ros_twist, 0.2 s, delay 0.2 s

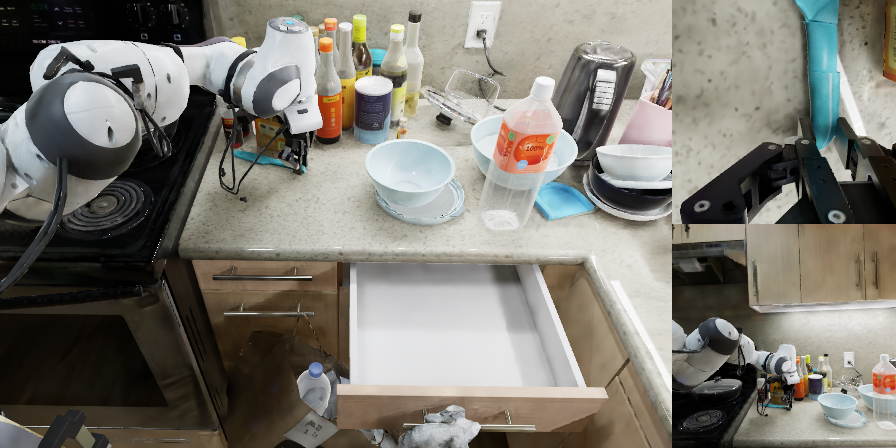R 827 17 16, 15 7 -99, 99 -9 15, 22. Camera 33 -372 655, 68 26 -68, 35 -94 0

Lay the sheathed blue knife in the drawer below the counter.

twist: {linear: {x: -0.018, y: -0.007, z: 0.086}, angular: {x: 0.00, y: 0.00, z: 0.00}}
gripper: {position: 0.000}
